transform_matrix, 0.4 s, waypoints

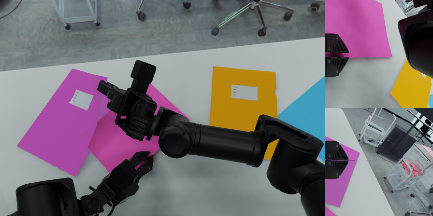R 548 155 96, 69 50 -51, 4 -74 -67, 1. L 319 42 33, 57 -50 -66, -78 -59 -22, 9. Camera 165 12 770, 39 -4 -92, -11 -99 0
right matrix: 0.719 0.043 0.693 0.548 -0.442 -0.742 0.504 0.155 0.536 -0.670 -0.514 0.096; gripper: 0.001
left matrix: 0.278 -0.776 0.567 0.319 -0.635 -0.591 -0.497 0.042 0.721 -0.221 -0.657 0.033; gripper: 0.009

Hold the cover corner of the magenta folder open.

right matrix: 0.718 0.042 0.695 0.548 -0.442 -0.743 0.502 0.154 0.538 -0.668 -0.515 0.096; gripper: 0.000
left matrix: 0.407 -0.514 0.755 0.361 -0.593 -0.778 -0.209 0.133 0.694 -0.363 -0.621 0.026; gripper: 0.000
